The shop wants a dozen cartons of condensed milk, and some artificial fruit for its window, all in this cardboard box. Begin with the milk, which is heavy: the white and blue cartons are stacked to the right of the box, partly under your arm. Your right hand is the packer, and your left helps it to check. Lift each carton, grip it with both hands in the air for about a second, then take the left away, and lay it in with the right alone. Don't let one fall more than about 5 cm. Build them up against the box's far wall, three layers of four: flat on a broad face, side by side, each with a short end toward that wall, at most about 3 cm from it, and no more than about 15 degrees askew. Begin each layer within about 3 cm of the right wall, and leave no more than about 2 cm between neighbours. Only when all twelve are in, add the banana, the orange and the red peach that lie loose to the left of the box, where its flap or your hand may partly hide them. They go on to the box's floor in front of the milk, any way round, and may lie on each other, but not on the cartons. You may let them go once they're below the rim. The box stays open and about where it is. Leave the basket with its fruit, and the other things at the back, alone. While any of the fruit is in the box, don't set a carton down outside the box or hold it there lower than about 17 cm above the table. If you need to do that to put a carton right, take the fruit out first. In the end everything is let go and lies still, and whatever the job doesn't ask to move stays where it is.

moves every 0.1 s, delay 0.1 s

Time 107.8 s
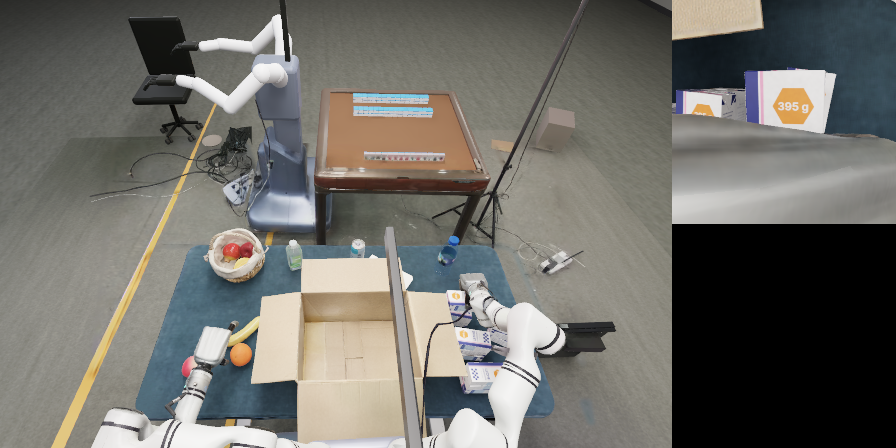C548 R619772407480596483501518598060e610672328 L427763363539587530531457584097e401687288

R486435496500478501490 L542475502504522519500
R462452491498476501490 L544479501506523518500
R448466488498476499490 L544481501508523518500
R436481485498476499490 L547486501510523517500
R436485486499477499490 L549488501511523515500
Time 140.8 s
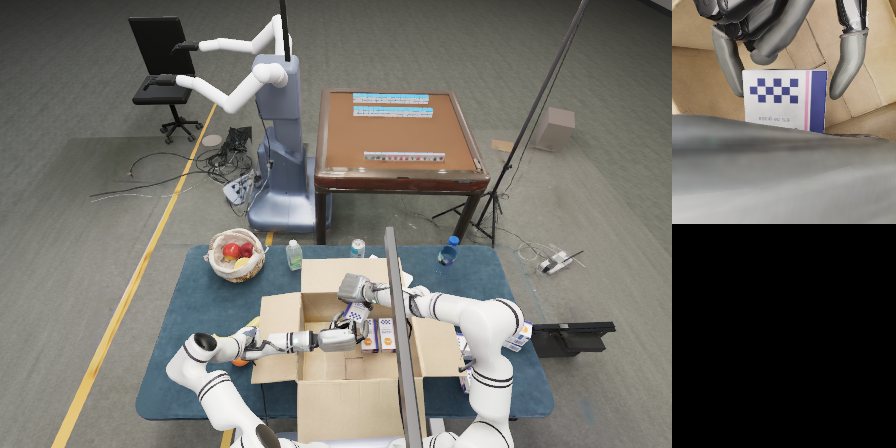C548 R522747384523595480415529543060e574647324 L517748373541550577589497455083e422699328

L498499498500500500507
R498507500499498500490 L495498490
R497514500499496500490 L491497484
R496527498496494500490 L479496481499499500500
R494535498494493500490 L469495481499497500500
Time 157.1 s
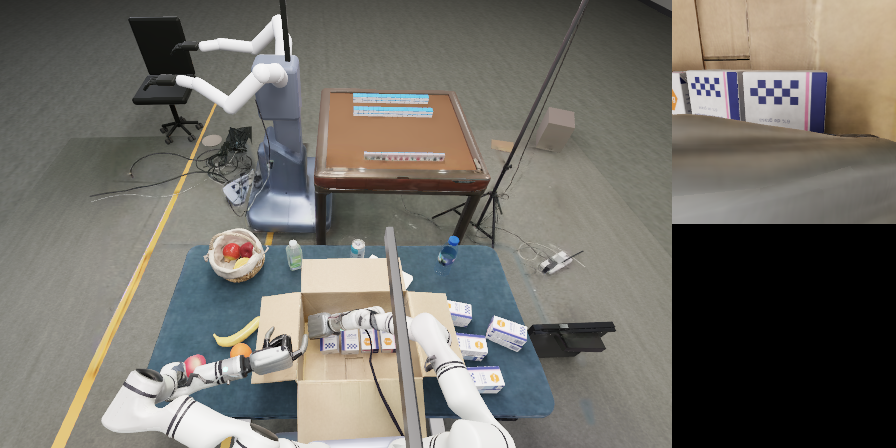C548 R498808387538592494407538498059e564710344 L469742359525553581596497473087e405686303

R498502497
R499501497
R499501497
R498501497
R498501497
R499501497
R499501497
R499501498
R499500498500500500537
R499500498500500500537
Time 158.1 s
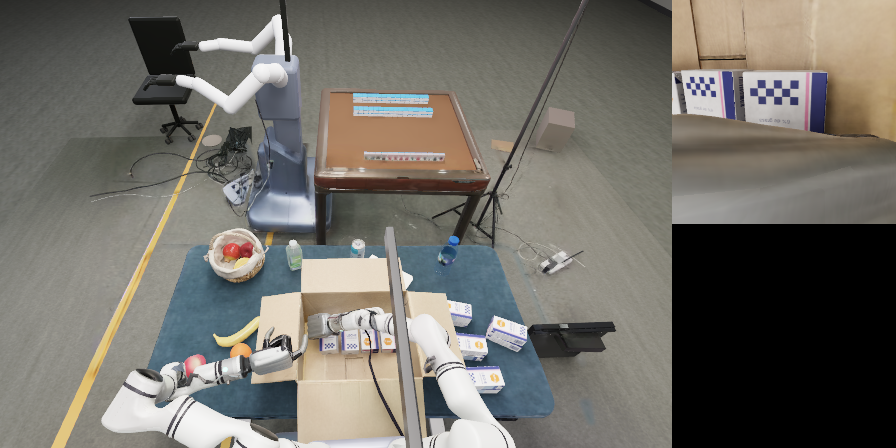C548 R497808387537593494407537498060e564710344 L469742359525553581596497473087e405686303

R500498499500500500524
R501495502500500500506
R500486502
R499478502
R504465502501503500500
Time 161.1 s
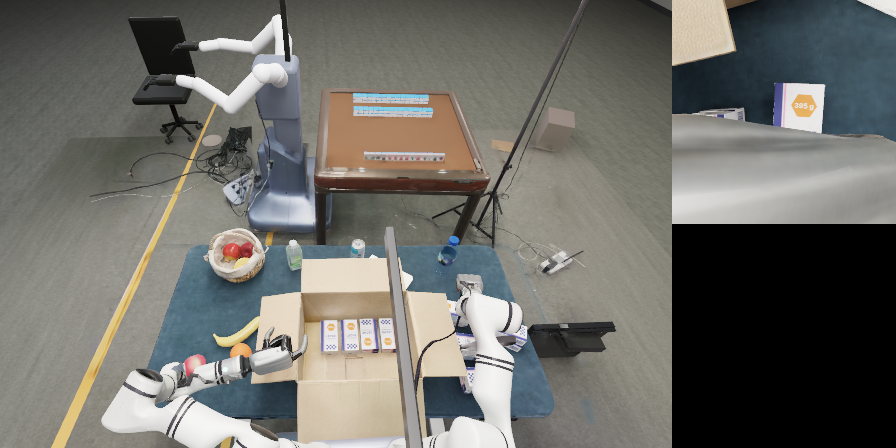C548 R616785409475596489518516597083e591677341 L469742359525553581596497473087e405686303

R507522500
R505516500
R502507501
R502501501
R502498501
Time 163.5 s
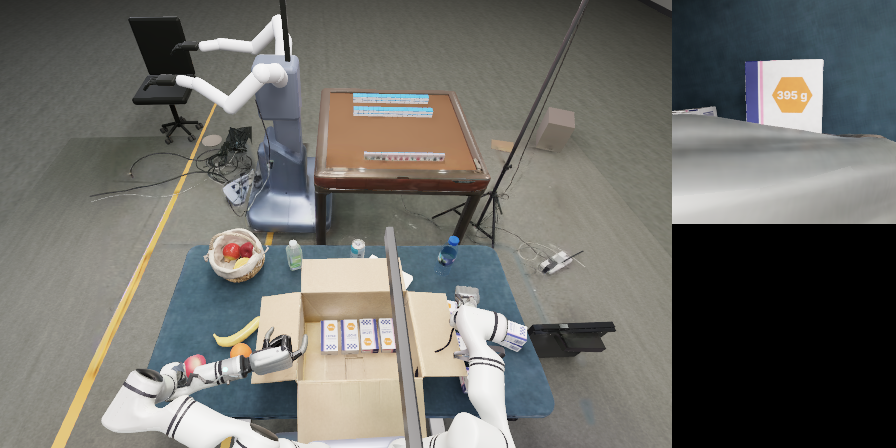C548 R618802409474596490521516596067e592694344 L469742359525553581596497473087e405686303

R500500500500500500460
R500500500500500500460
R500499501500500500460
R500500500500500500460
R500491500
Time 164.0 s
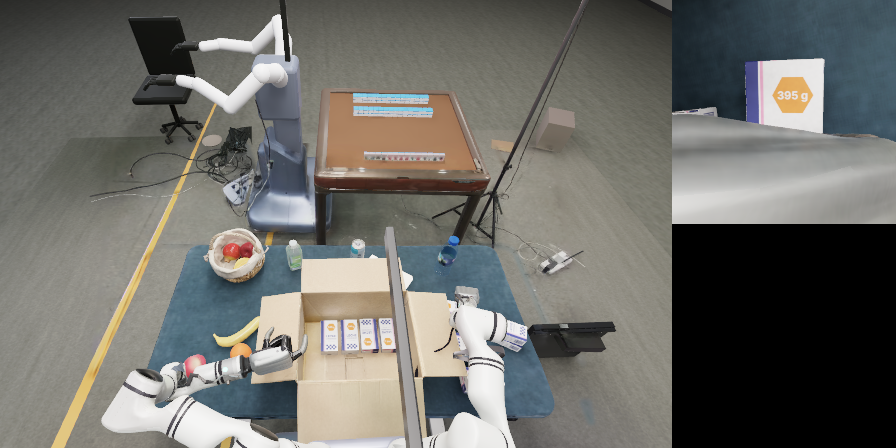C548 R618802409474596490521516596060e592692343 L469742359525553581596497473087e405686303

R500482500
R504465502501497500490
R508452504501495499490
R512440502501493500490
R511433499500491501490
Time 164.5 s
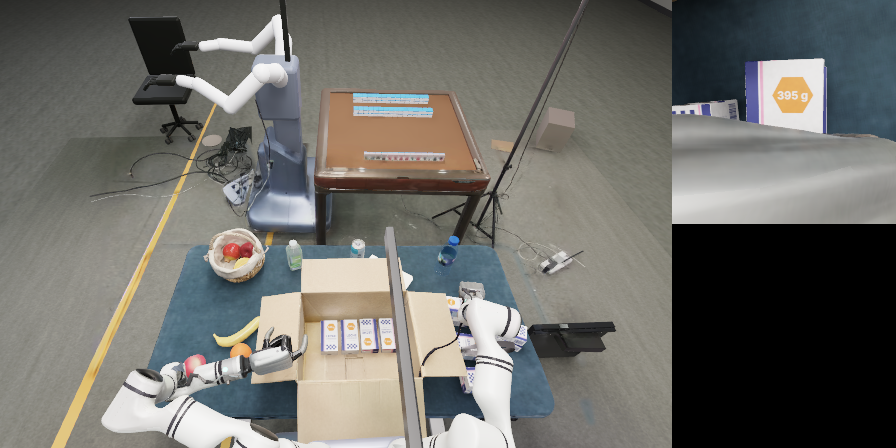C548 R619786407474596486515518597060e596678338 L469742359525553581596497473087e405686303

R509428496500490501490
R504429492499489501490
R479441489498485501490
R459452487498482500490
R439469487498478500490 L508500501
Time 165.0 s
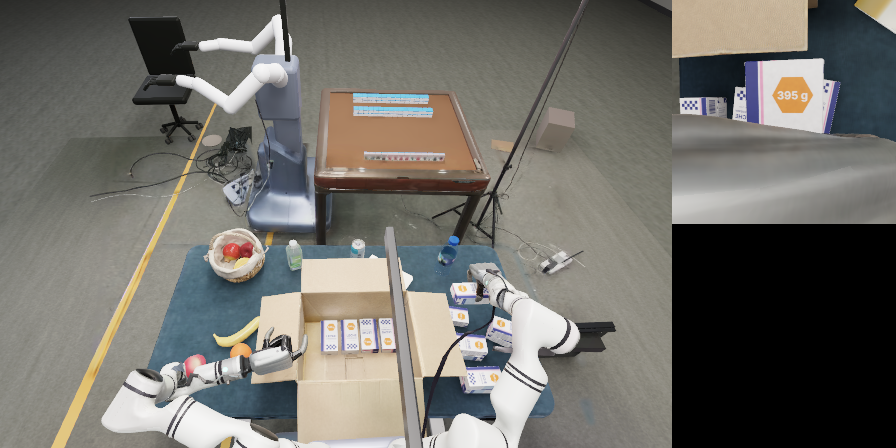C548 R614756401477594476491522597060e605657323 L469742359525553581596497473087e406686304

R434478489499476500490 L516501501500501500500
R433486489499474499490 L530501502500503499500
R433488488499473499490 L540502504501504499500
R432490488500472499490 L553502505501505499500
R433492489500472499490 L561503506501506499500
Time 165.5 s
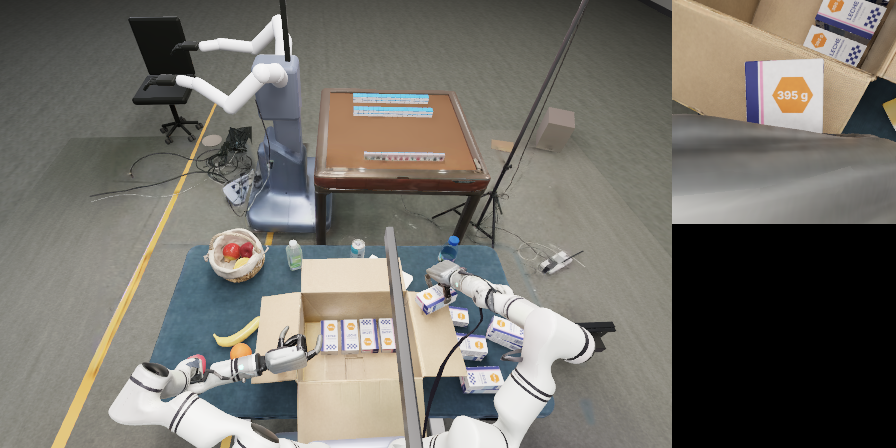C548 R579749394493594466448526582060e604651317 L485743360529552580595497468088e408688310

R436494489499473498490 L566503506501507499500
R437495488499474498490 L567504506501506500500
R444495490500478499490 L565504506500506500500
R449495492500482500490 L561504506500506499500
R460496495500486499490 L551504510501505499500
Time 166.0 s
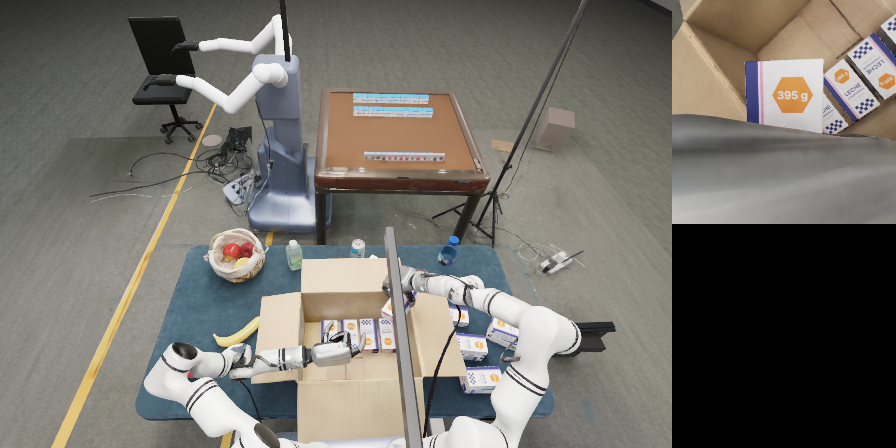C548 R551747388510593465420529553060e602654322 L518745364538551577591496458088e417696323

R466496495501489499490 L544504514501503500500
R476496497501493499490 L530504519
R482496498501495500490 L521504521
R491498500 L512504518
R496498501 L509501512
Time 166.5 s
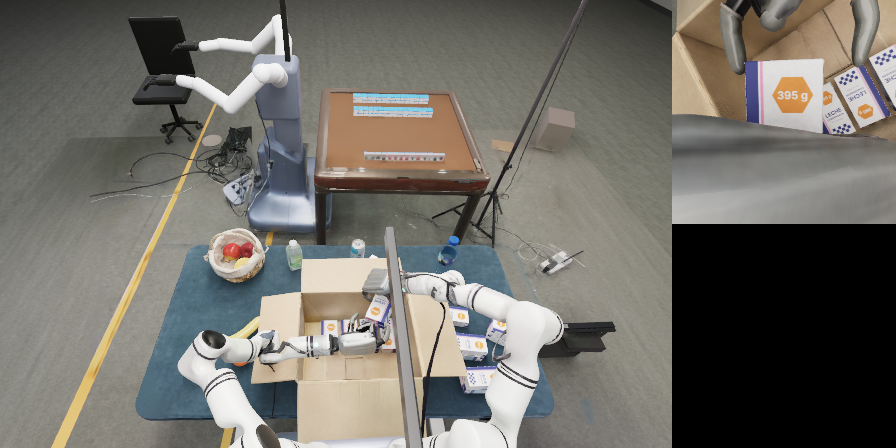C548 R540747386515593466415530543060e598655325 L531748373540550577590497456088e427702332

R498498502 L505500506
R499498502 L502499502
R499498502 L501498499
R499498502
R499498502
R499498501
hold
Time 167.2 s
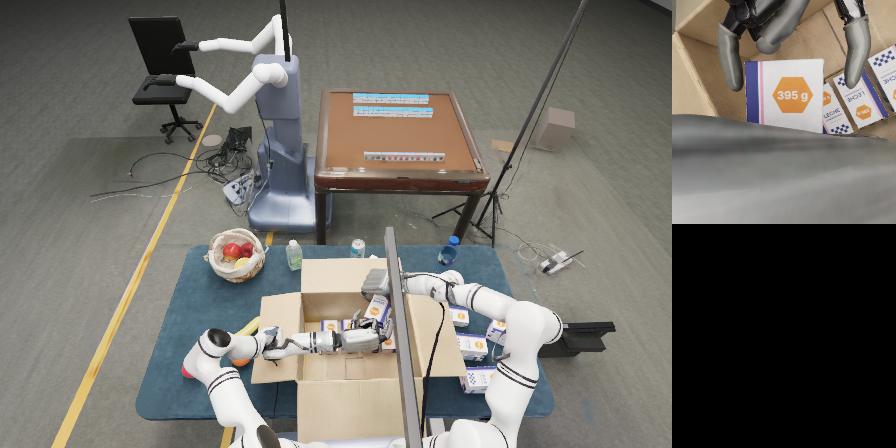C548 R539746386515593467415530543060e598655325 L533748374540550577589497455088e429703333

hold
hold
hold
L500500500500501500460
L500500500500501500460
L500501501500500500478
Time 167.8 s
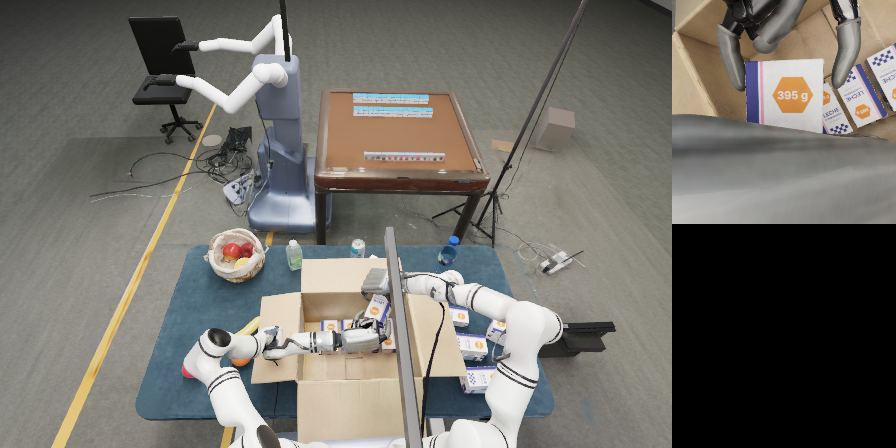C548 R539746386515593467415529543060e598655325 L533748374541550576589496455059e430703333

L500502501500500500494
L500501500500500500494
L499501500500500500494
L500501500500500500504
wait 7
L499500500500500500540
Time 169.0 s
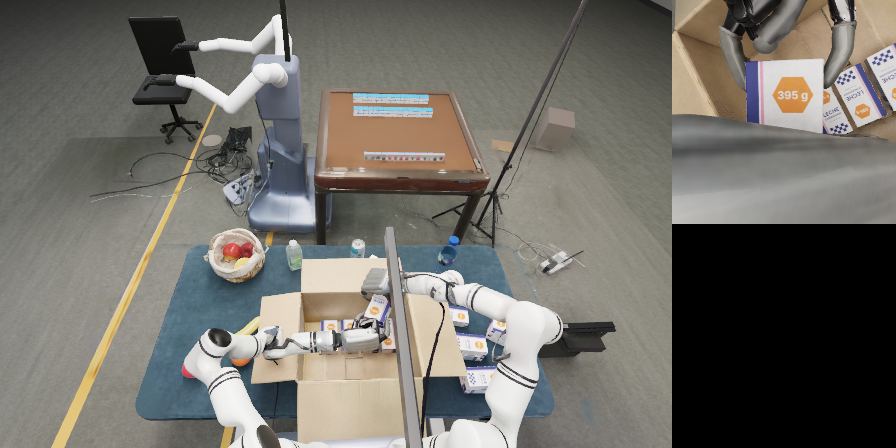C548 R539746386515593467415529543060e598655325 L533748374541550577589496455059e430703333

L499500500500500500540
L499500498500500500521
L499498497500500500507
R502508500500497499490 L495496490
R504515500500495498490 L491495484
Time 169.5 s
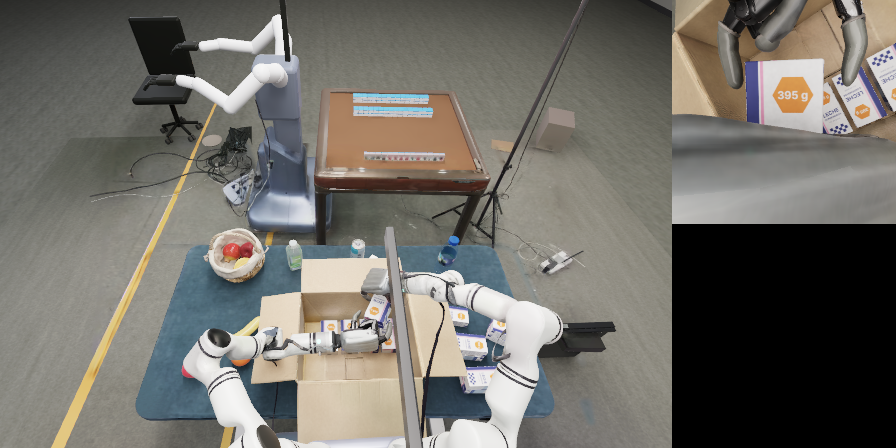C548 R539746386516593468414529542059e598657327 L532748372540550577589497455087e427702331

R509529499499492497490 L479494479499499499500
R511537499499489496490 L469494478499498500500
R513548497499486495490 L453493483499496500500
R513554496500483494490 L442493487499495500500
R513554497499485495490 L436494491499494500500
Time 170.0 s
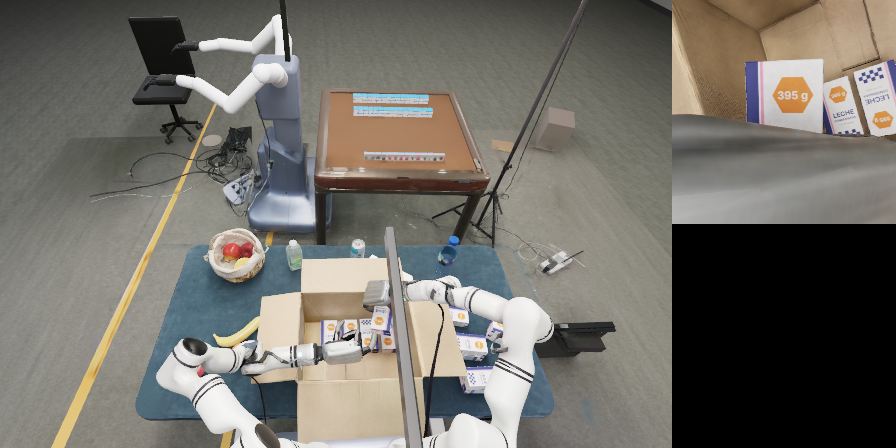C548 R544766386531592475409537521059e602671333 L513745364536551578591497460087e417696322

R512551499499486496490 L436493492499494500500
R511544503499488496490 L439493494499495500500
R509540503499490497490 L443494495499495500500
R506534504499492498490 L451495495500495500500
R506531504499495498490 L456495495500496500500
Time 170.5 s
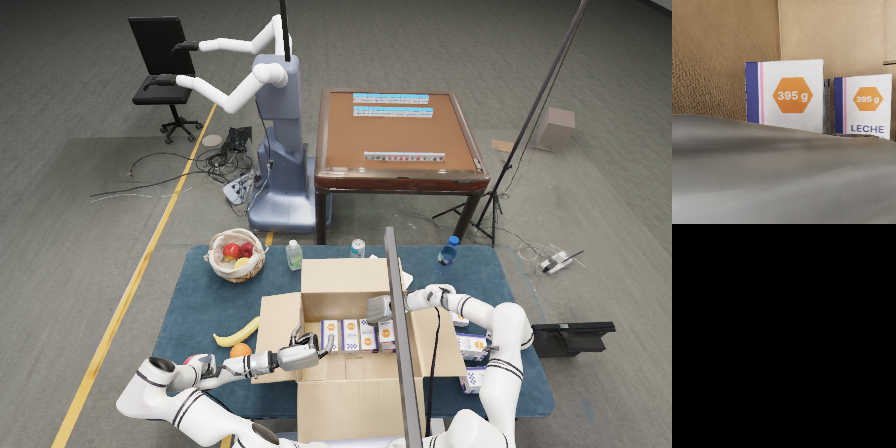C548 R549788389542589483410543501059e604691338 L483743360528553580595497469087e408688309

R505525502499497499490 L465496496500497500500
R504521500 L471496497500497500500
R503515499 L480497497
R502511499 L486497498
R501505499 L493498499
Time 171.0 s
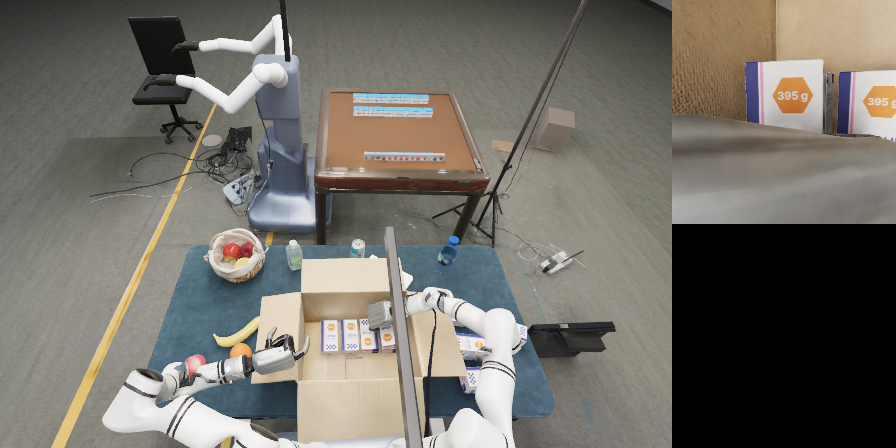C548 R551797390543589484410544499059e602700339 L470742359525553581596497473087e405686304

R501502499 L498498500
hold
hold
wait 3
R500500500500500500537
R500500500500500500537
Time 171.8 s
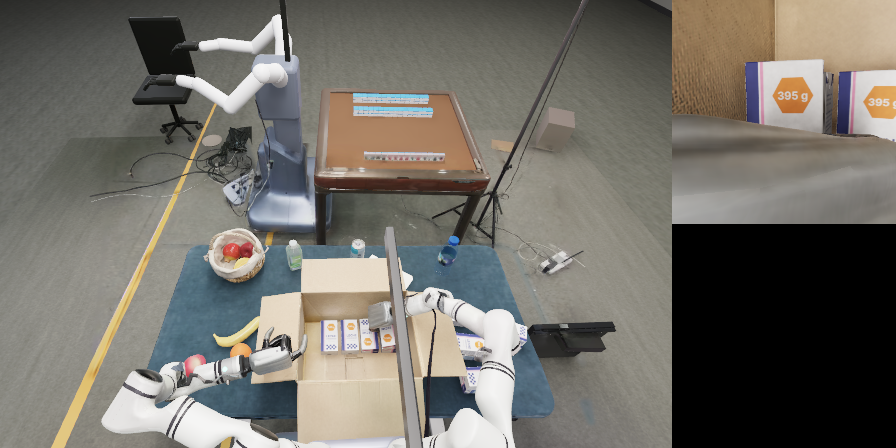C548 R551797390543589483410544499060e602700339 L469742359525553581596497473087e405686303

R500498500500500500524
R501497499500500499506
R500488499
R499481499
R496468497500502500500
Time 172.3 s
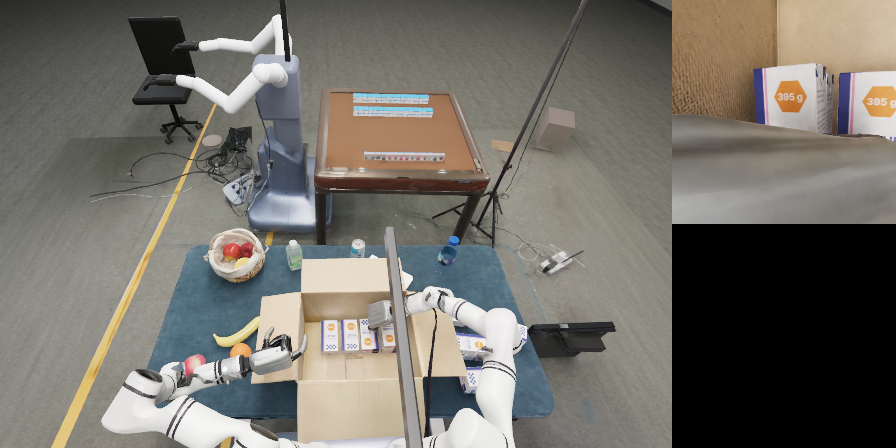C548 R551792390543589484410544499083e603694338 L469742359525553581596497473087e405686303

R493460492500505501500
R491448491502512501500
R492441491502518501500
R506441495504521502500
R520446497504525502500
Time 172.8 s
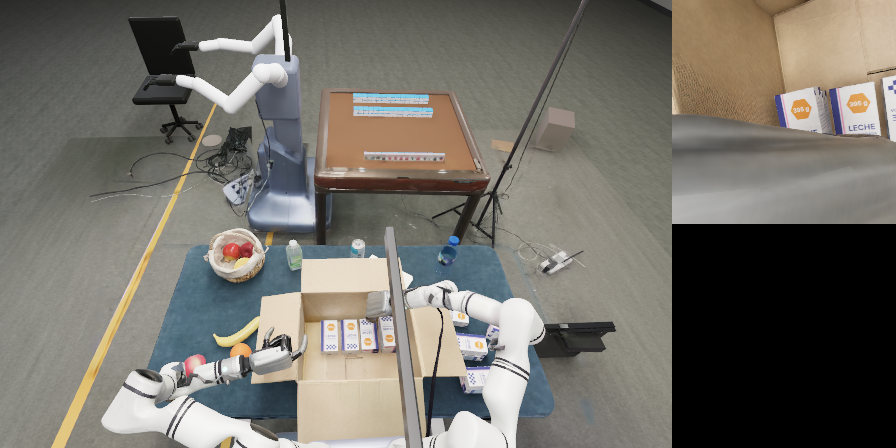C548 R547766384534590473411540523083e604671332 L469742359525553581596497473087e405686303

R540460497504528503500
R549468498505527504500
R562481497504528503500
R566487498505528504500
R569497497505528503500
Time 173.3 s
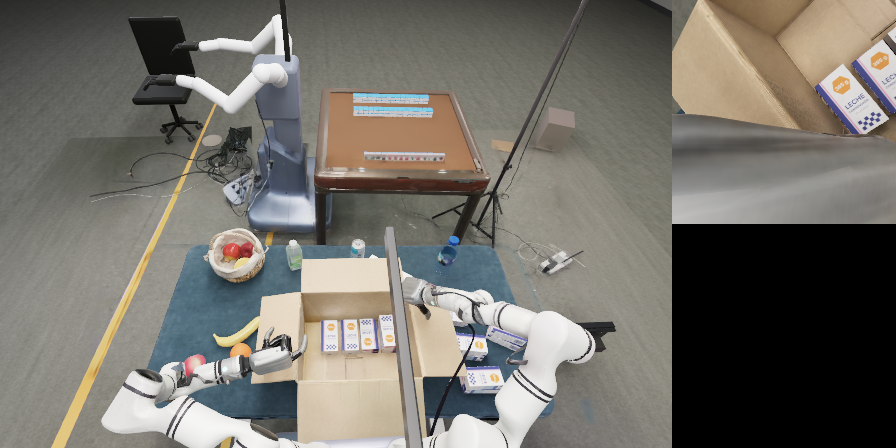C548 R572752382512594468431531565083e606651315 L469742359525553581596497473087e405686303

R569503497504529503500
R566511496504528502500
R564516497505528502500
R559529494505528501500
R555539493504528501500
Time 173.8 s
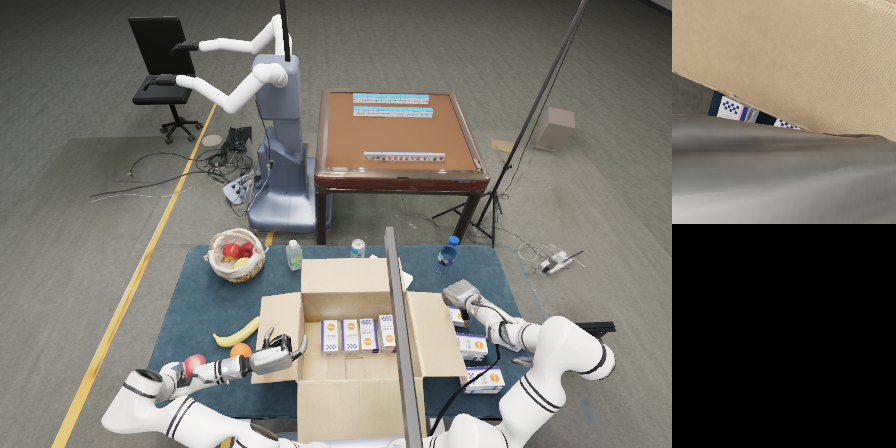C548 R605758382493597476470521593083e607652313 L469742359525553581596497473087e405686303

R542548490503526500500
R534551491503523499500
R522549491502517499500
R517545492502514499500
R510537494501509499500
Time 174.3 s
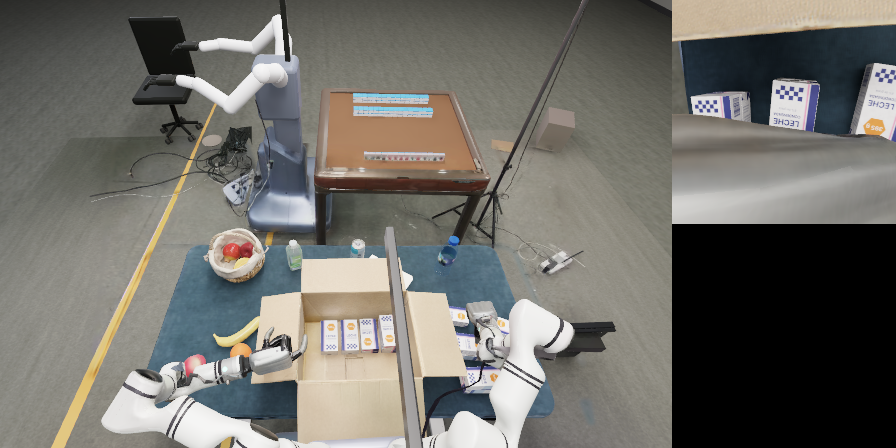C548 R620780379487598484503517599083e607667328 L469742359525553581596497473087e405686303

R506532496500506500500
R504523498501503500500
R502517497
R500509498
R500502500
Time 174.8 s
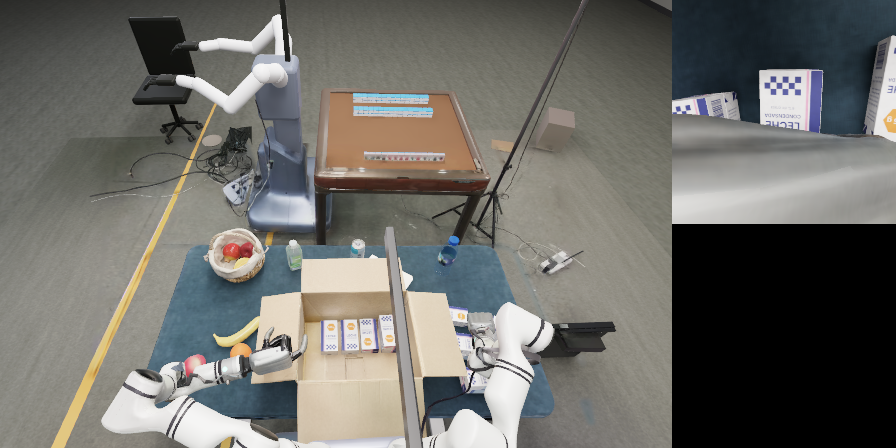C548 R622793377486598486510516598083e607681334 L469742359525553581596497473087e405686303

hold
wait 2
R500508500500501500500
R500516500
R500521498
R500521498
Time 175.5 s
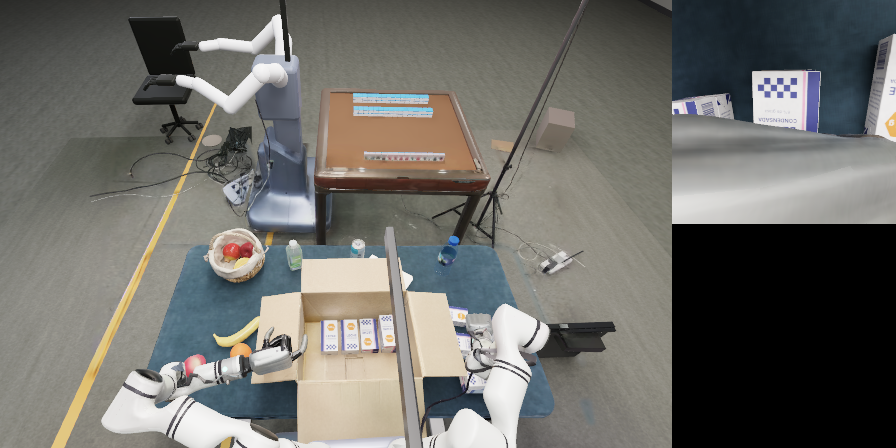C548 R622798378486598486511515598083e607685336 L469742359525553581596497473087e405686303

R500516499
R499512498
R500506499
R500502499
hold
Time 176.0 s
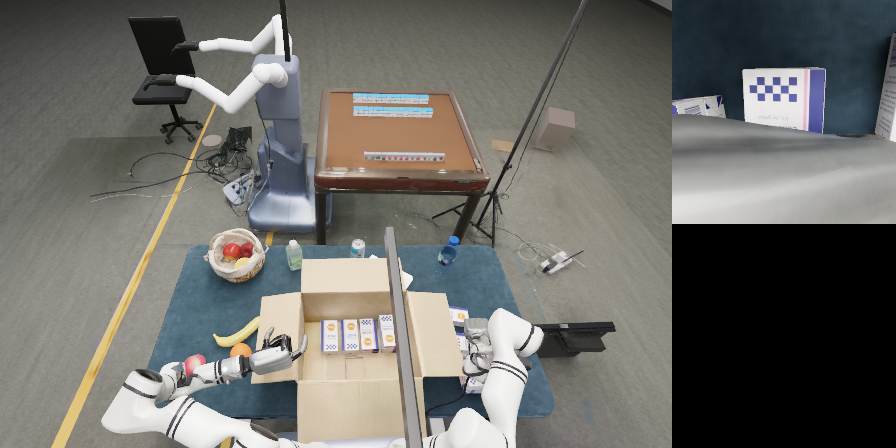C548 R622802377486598486511516598083e608691336 L469742359525553581596497473087e405686303

hold
hold
R500500500500500501460
R500500500500500500460
R500500500499500500460
R500500500500500500460
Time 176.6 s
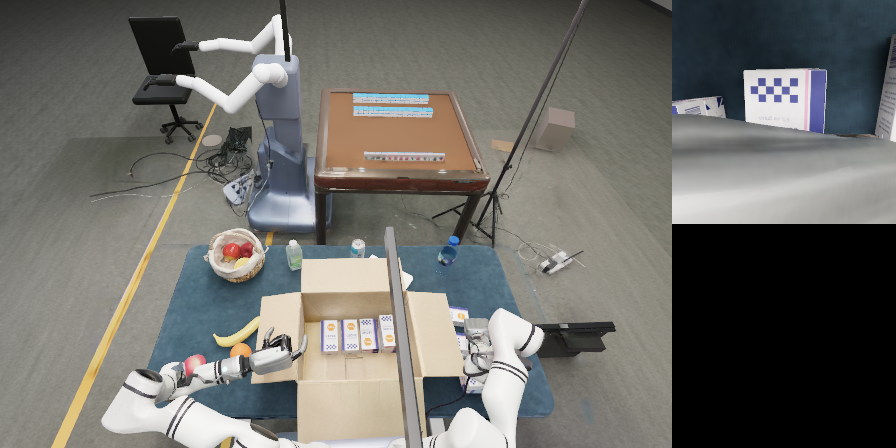C548 R622802377486598486511516598060e608691336 L469742359525553581596497473087e405686303

R500500500500500500460
R500500500500500500460
R500492500
R500484500
R502469504501499500490
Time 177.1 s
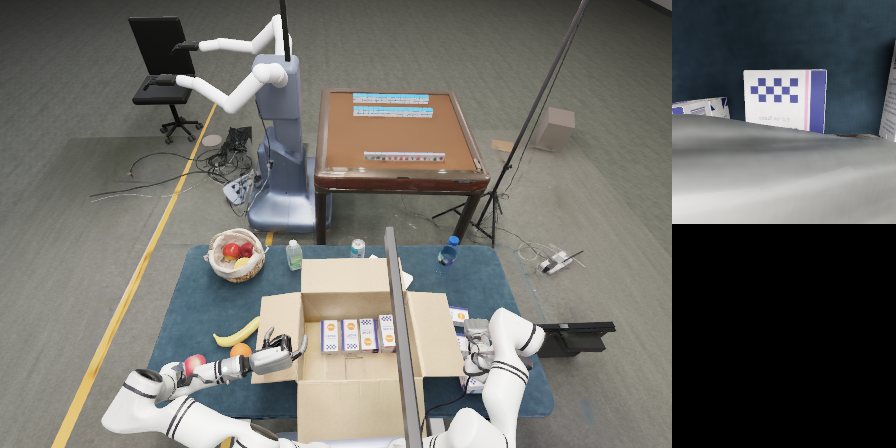C548 R621800376485598485511517598060e608685334 L469742359525553581596497473087e405686303

R504458506501497500490
R505446507500495500490
R504438508500494501490
R500433510500493501490
R496432510500492501490
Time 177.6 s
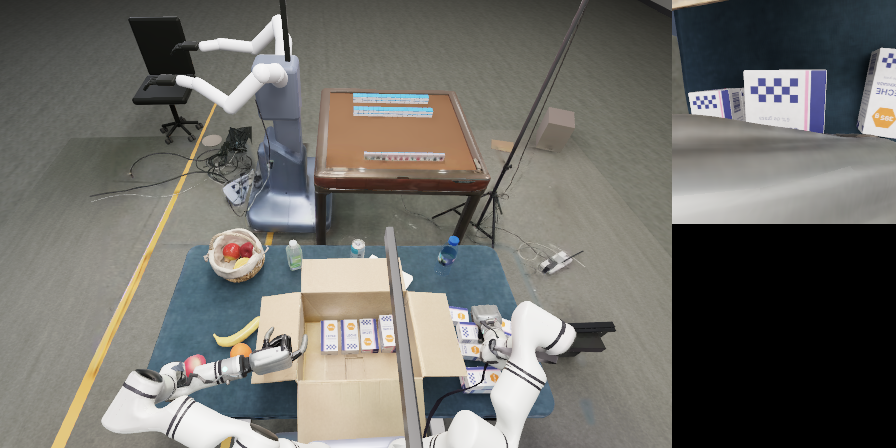C548 R623774378484597482503519598060e608663324 L469742359525553581596497473087e405686303

R479439510499489502490
R465447510498487501490
R446464509497484501490
R438475509498482501490
R434485506498479500490 L507501501
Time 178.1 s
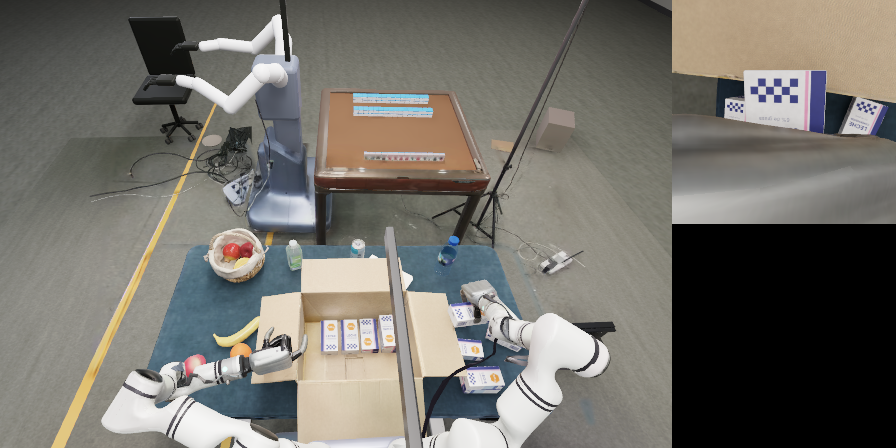C548 R603752382488596474478523595060e602646310 L469742359525553581596497473087e405686304

R434488506499478499490 L514501501500501500500
R433491505499476498490 L525502503500503500500
R431493504499474498490 L534503504501504500500
R432494504500474498490 L546504505501505499500
R433495504500474498490 L554505506501505499500
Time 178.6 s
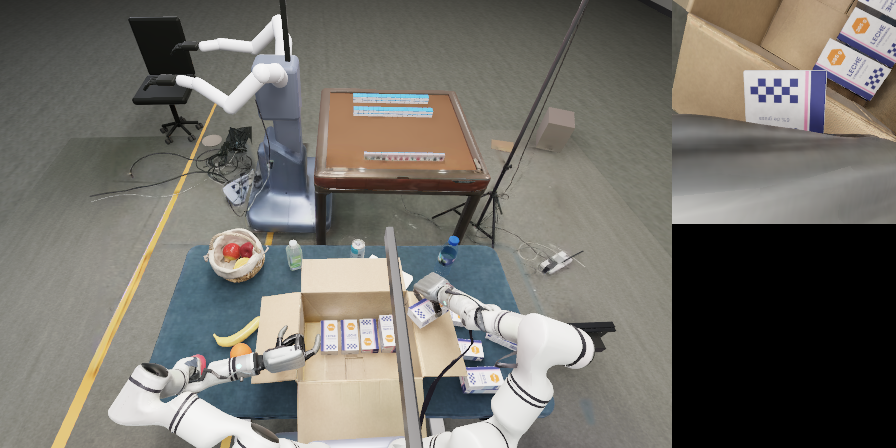C548 R570748384503595470442526577060e596644313 L483743360530552580594496467087e408688309

R436496503500475498490 L559505507501506500500
R439496502500477498490 L560506507500506500500
R449498502500482498490 L556505508501506499500
R453498502501485498490 L553505508501506499500
R462497502501488499490 L543506512501504500500
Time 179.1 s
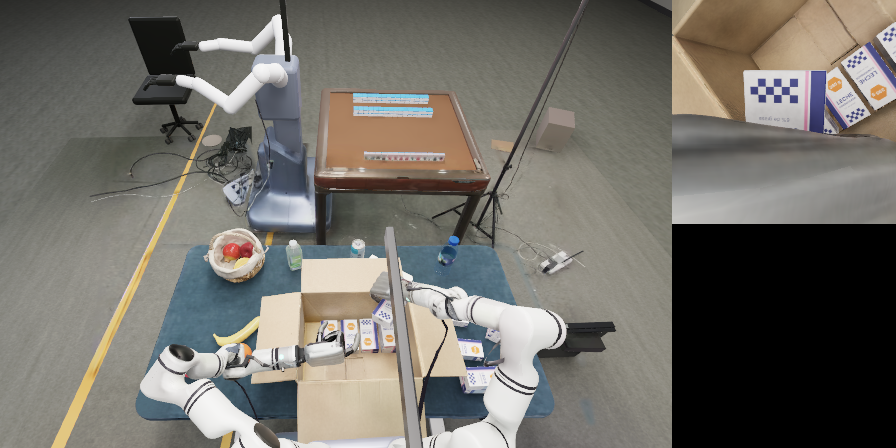C548 R544747384516595472421529554060e591647320 L510745364538551577591496458087e415695320

R467497501501490499490 L536506515500503500500
R477498501501493499490 L525506519
R483498500501495500490 L517505520
R491497501 L509504517
R496497502 L506502512
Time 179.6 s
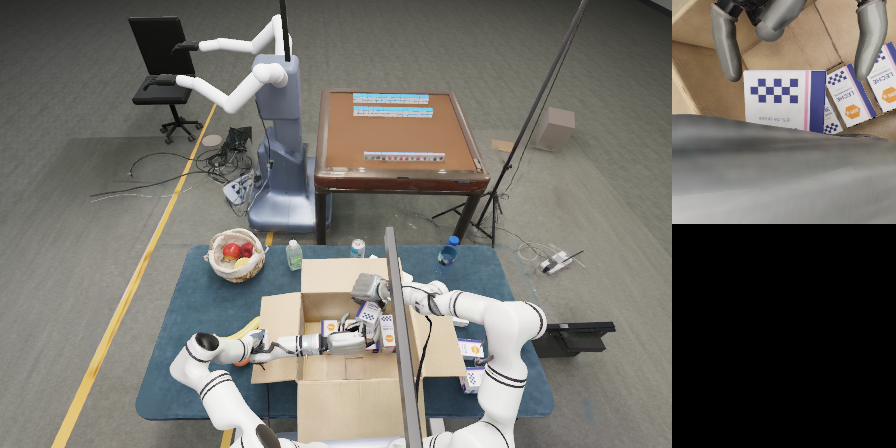C548 R531747384520595475415530543060e586648324 L524748372541551576589496455087e424701329

R499498502 L503501506
R498498502 L501500502
R498498502
R499499501
hold
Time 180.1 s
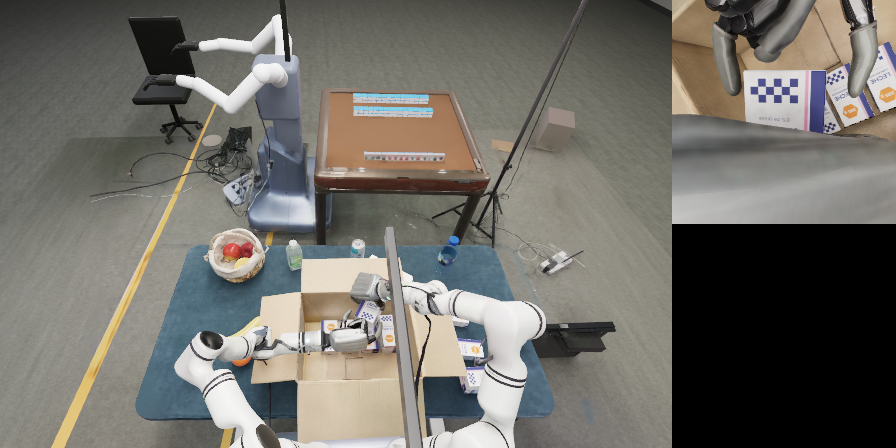C548 R531747385520595476415529543060e586648324 L525748374541550576589496455087e426701331

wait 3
L500501501501500500460
L500501501501500500460
L500500500500500500478
L500501500500500501494
L500501499500500500494
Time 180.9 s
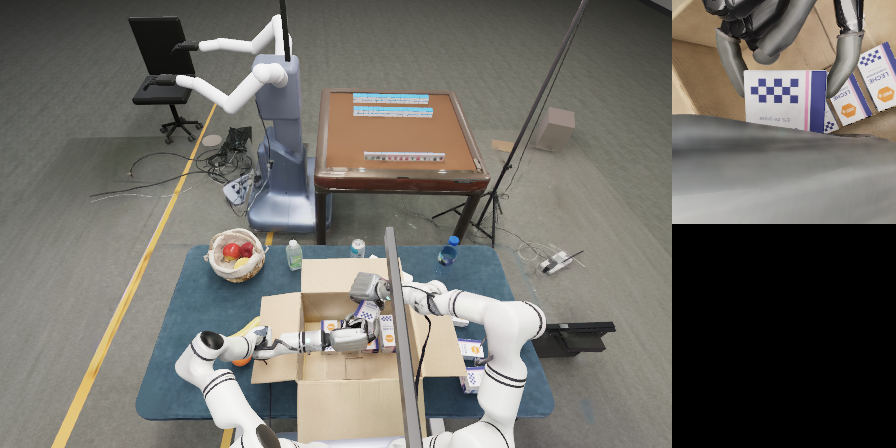C548 R531746385520595476415529543060e586648324 L525748374541550576589496455059e426702331

L500500500500500500494
L500500500500500500504
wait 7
L500500500500500500540
L500500499500500500540
L499500498500500500523
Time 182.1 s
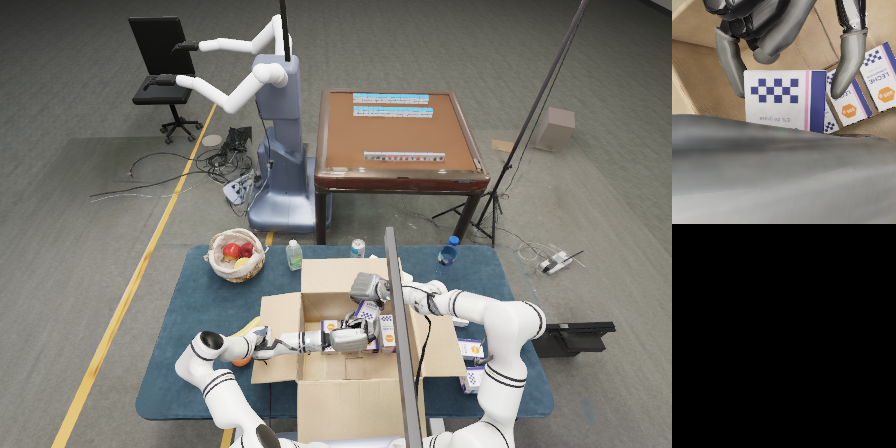C548 R532747384521595475415530543060e586649324 L525748374541550576589496455083e425701330

R498499501 L499499497500500500507
R498506501500497500490 L495498492
R499514500499495499490 L492497486
R500529498498492498490 L482496481499499500500
R500538498499488497490 L473496478499498501500
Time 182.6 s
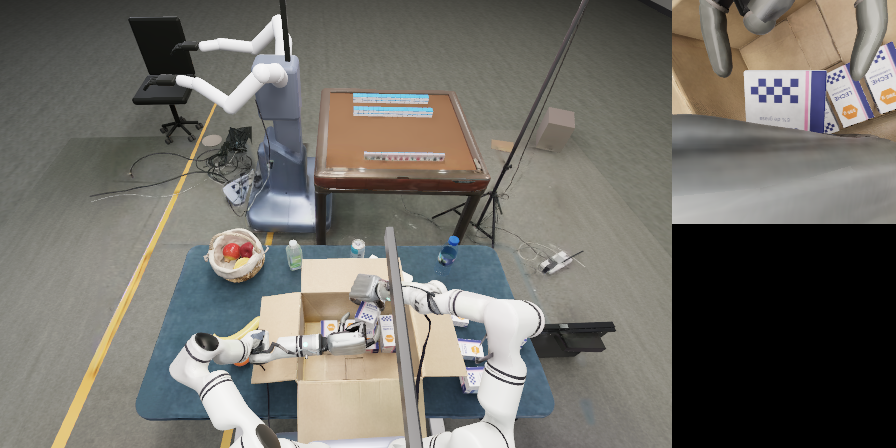C548 R531752385524594477413531537060e588655329 L522746369541550577589496455087e421699327

R500549498498485497490 L458496483499496501500
R500554498498484496490 L448495487499495500500
R501555498498485496490 L442495491499494500500
R500552498498485497490 L442495491499494501500
R499545501498487498490 L445496493499494501500
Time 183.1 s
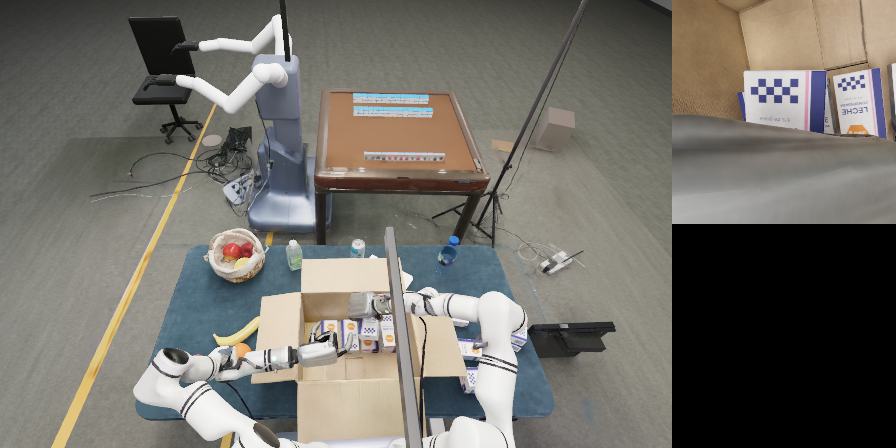C548 R532778386536592485408538511060e593677339 L496744362533552579593496463087e411691315

R499541500498490498490 L449497495499494501500
R499534501498492499490 L456497495499495500500
R499530501499493499490 L461497495500496500500
R500524501499497500490 L469497496500497500500
R500520499 L474498497499497500500
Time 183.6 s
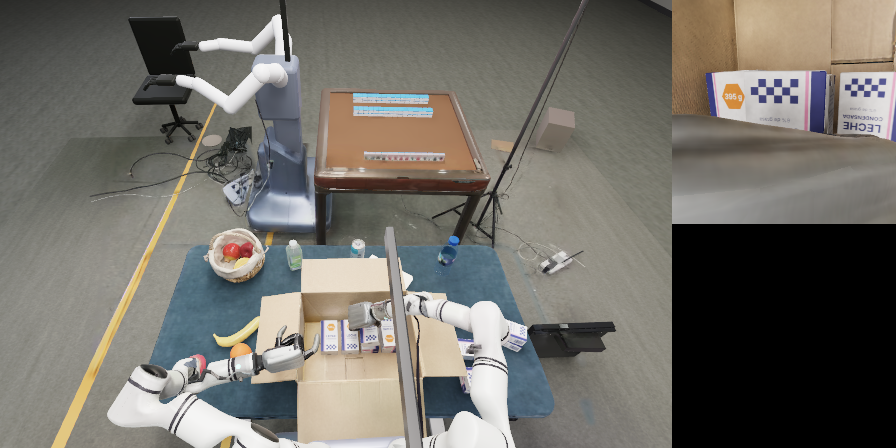C548 R533794388541591489409541499060e595696343 L475742360526553581596496471087e406687305

R500514499 L482498498
R499510499 L487499498
R498505499 L493500498
R498502498 L497501499
R498501498
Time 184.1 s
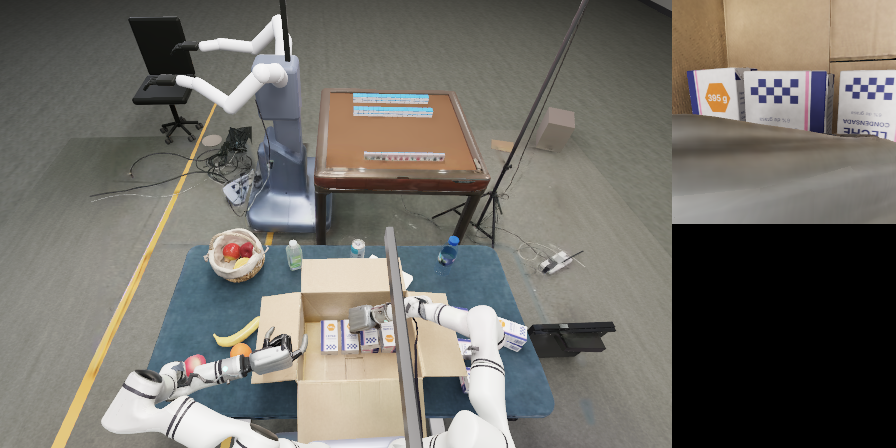C548 R534799388541591488409541499060e594701342 L469742359525553581596496473087e405686303

R498501498
R498501498
R498501498
R499501498
R499500498
R499500498
R499500498500499500537
R500499499500499500537
R499498499499500500526
R500496500500500499506
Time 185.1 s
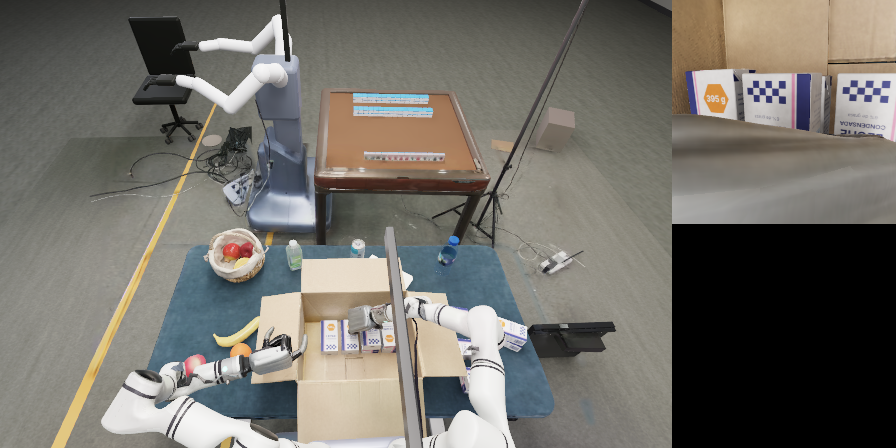C548 R533799388540591488409540498082e595700342 L469742359525553581596496473087e405686303

R500487501
R500479501
R504467500500502500500
R506459497500504501500
R516449495501509501500
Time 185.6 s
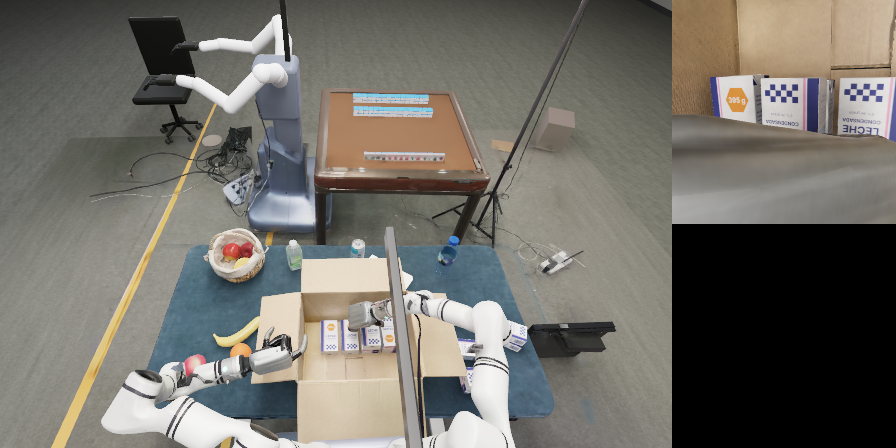C548 R534786386539591486408540501083e598689340 L469742359525553581596496473087e405686303

R524444492501514502500
R535445491501517503500
R542449490501519503500
R553459488501521503500
R558466488502521504500
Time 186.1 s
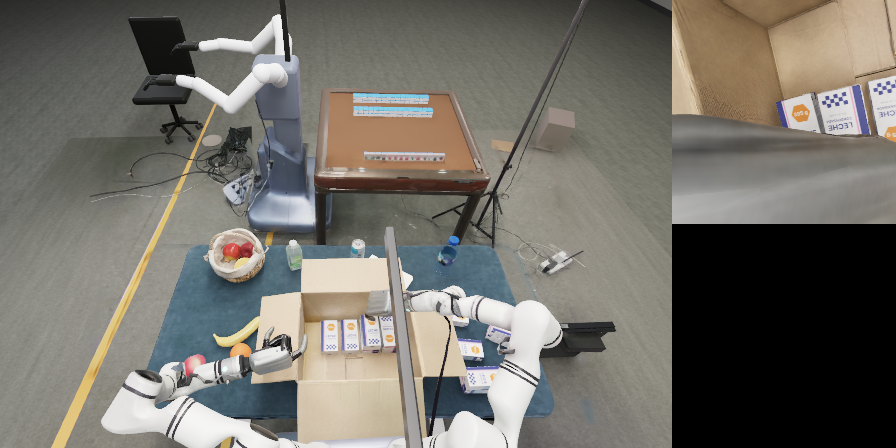C548 R551760380528593476410534528083e609666325 L469742359525553581596496473087e405686303

R563475486502521505500
R564480486502522505500
R566490485501523505500
R567496485502522504500
R567505483501523504500
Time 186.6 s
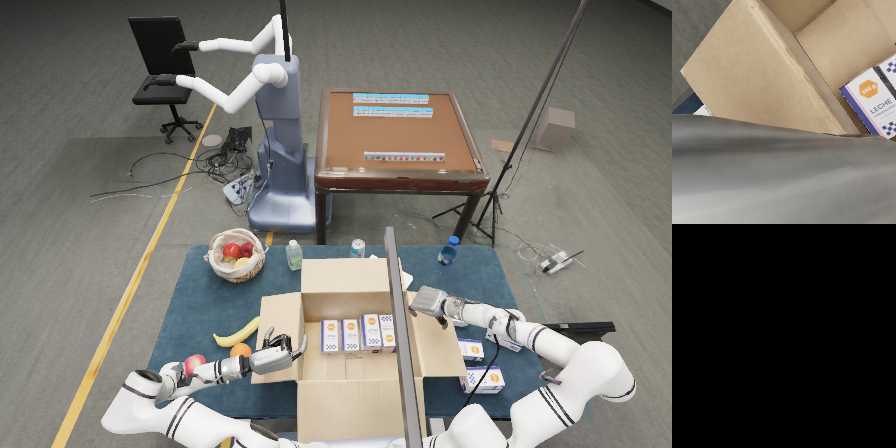C548 R582752373510595472424526560083e623660299 L469742359525553581596496473087e405686303

R566510482501523504500
R564518481502523503500
R560524480502523503500
R555532478503523502500
R552538478503523501500
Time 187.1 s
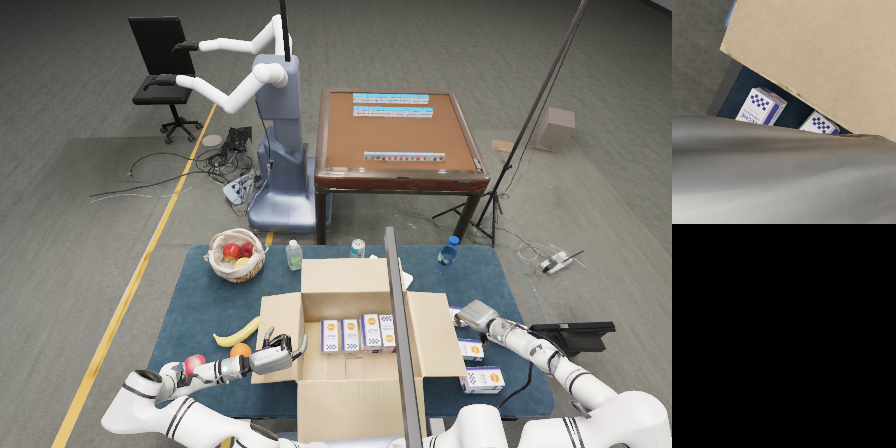C548 R614762364494597476453519586083e631668280 L469742359525553581596496473087e405686303

R541543476502523499500
R533545475502523497500
R518542476502519496500
R509538478502516495500
R499532483502512496500
